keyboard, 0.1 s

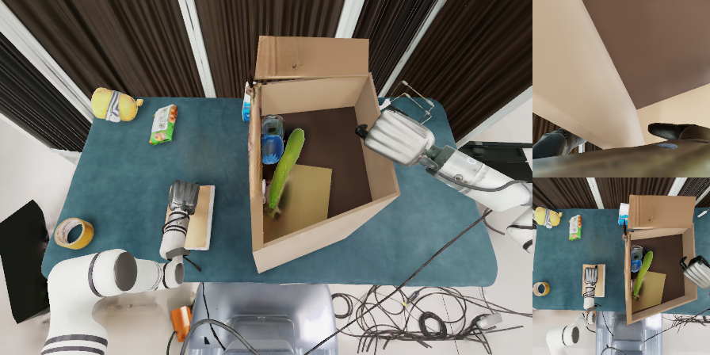R 250 486 343, 3 80 59, -94 -17 28, 48, tips -19 86 132, -30 127 147, -30 75 86, -44 80 72, -61 76 63. L -245 830 303, 12 98 18, 1 -18 98, 55, tips 9 84 136, 24 129 153, 27 75 91, 37 80 75, 56 79 69. Camera 854, 0 91 42, 100 0 0

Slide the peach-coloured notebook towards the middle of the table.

R> z7 L> d11 s1 e1 x1
